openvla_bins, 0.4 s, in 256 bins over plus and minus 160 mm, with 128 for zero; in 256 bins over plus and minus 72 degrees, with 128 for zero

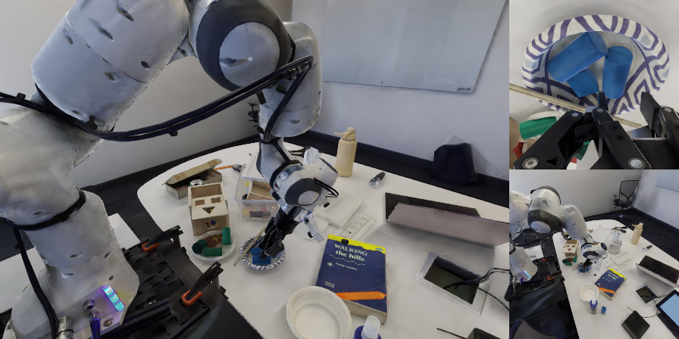R 28 258 786, -49 79 37, 2 44 -90, 40. Camera 647, -2 -89 -45

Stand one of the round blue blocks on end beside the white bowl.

128 139 134 128 128 128 115
